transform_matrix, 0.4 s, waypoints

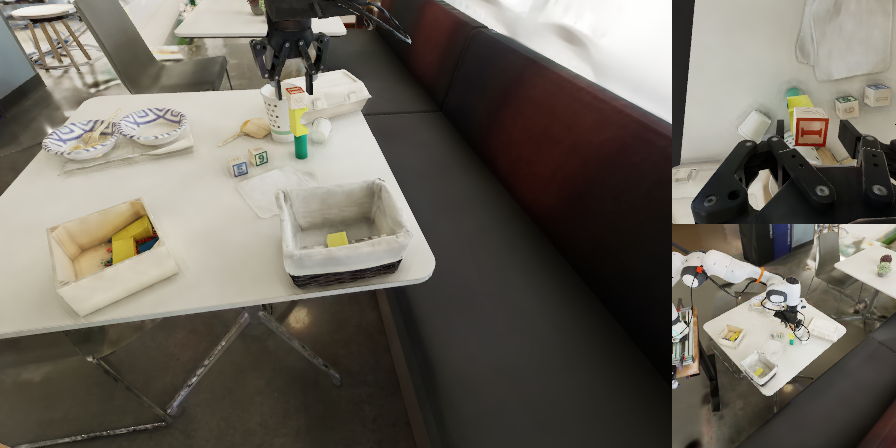R 705 -263 148, 1 0 -100, -67 75 0, 59. Camera 114 -511 408, 70 18 -69, 28 -96 2
matrix: -0.746 -0.666 0.006 0.705 -0.666 0.746 -0.001 -0.263 -0.004 -0.005 -1.000 0.148; gripper: 0.059

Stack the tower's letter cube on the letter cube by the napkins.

matrix: -0.751 -0.660 -0.002 0.706 -0.660 0.751 0.002 -0.264 0.000 0.003 -1.000 0.143
